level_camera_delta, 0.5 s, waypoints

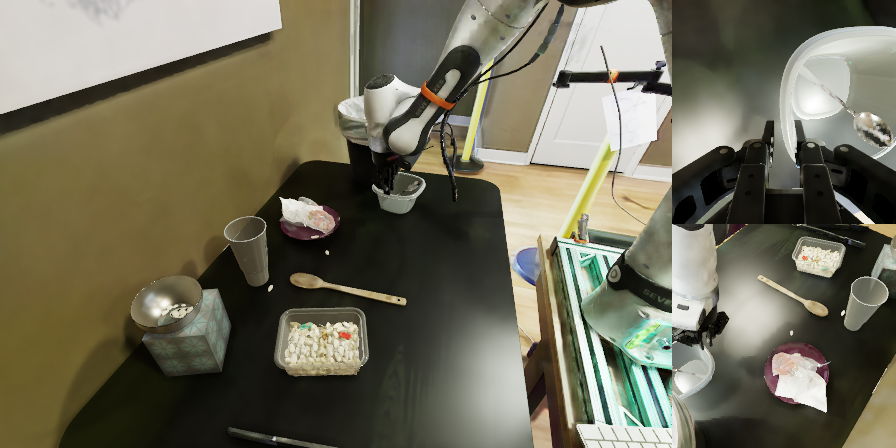R 145 527 874, 15 97 20, 55 -25 80, 21. Camera 641, -2 60 80, 100 4 0

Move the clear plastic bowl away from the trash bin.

R503528514500496501528
